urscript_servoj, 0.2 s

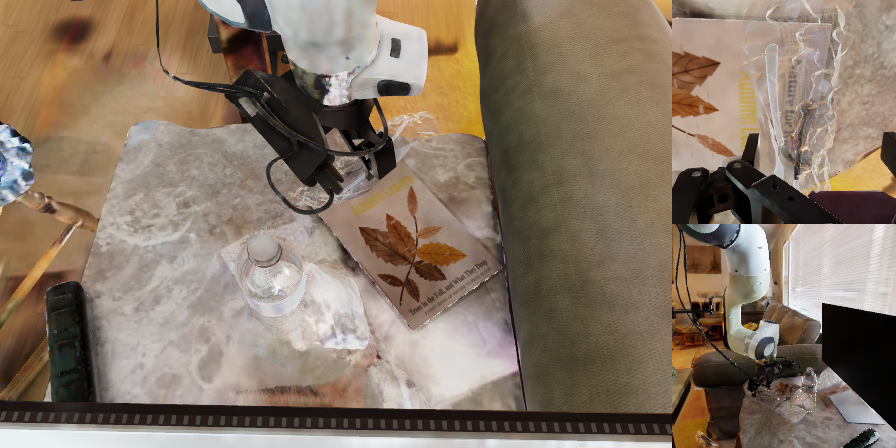R joints -13 52 23 -125 -48 164 -76, 428 187 56, -12 12 -99, -80 -60 2, 88. Camera 806 152 575, -46 2 -89, 4 100 0
servoj([-0.2222, 0.9045, 0.4038, -2.1879, -0.8397, 2.8676, -1.3248])
rq_move(0)

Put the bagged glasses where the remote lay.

servoj([-0.1884, 0.9448, 0.3705, -2.1566, -0.8520, 2.9142, -1.2888])
